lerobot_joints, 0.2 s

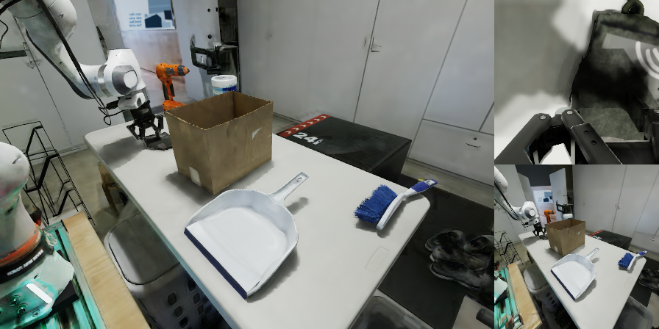R joints 38 13 -2 -129 -5 146 129, 455 322 18, 8 0 -100, 100 1 8, 51. Camera 136 -591 460, 57 62 -54, 73 -69 -3
{"j1.pos": 38.3, "j2.pos": 13.1, "j3.pos": -2.3, "j4.pos": -129.1, "j5.pos": -5.3, "j6.pos": 146.0, "j7.pos": 129.2, "grip.pos": 57}

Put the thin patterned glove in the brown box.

{"j1.pos": 38.2, "j2.pos": 9.0, "j3.pos": -2.2, "j4.pos": -128.2, "j5.pos": -5.0, "j6.pos": 141.0, "j7.pos": 127.9, "grip.pos": 12}
